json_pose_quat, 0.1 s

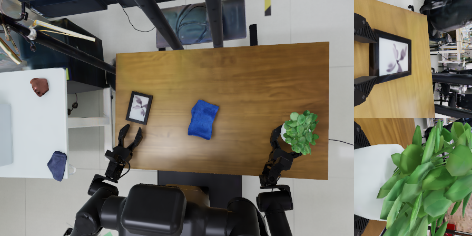R 262 -476 34, 83 -44 -35, -47 -88 0, 91. L 258 276 26, 88 -22 -43, -24 -97 1, 60. Camera 310 -182 1126, 0 21 -98, 1 -98 -21
{"right": {"position": [0.262, -0.476, 0.034], "rotation": [0.137, 0.797, -0.200, 0.554], "gripper": 0.091}, "left": {"position": [0.258, 0.276, 0.026], "rotation": [0.067, 0.839, -0.100, 0.531], "gripper": 0.060}}

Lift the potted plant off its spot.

{"right": {"position": [0.263, -0.477, 0.045], "rotation": [0.140, 0.795, -0.198, 0.555], "gripper": 0.050}, "left": {"position": [0.262, 0.276, 0.032], "rotation": [0.066, 0.834, -0.100, 0.539]}}
